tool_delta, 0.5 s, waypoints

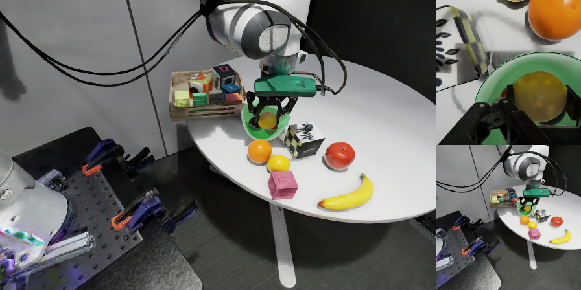R 153 415 517, 3 100 -1, -100 3 7, 56. Camera 493, 0 71 70, 100 0 0

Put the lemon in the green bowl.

R500501521498498496460
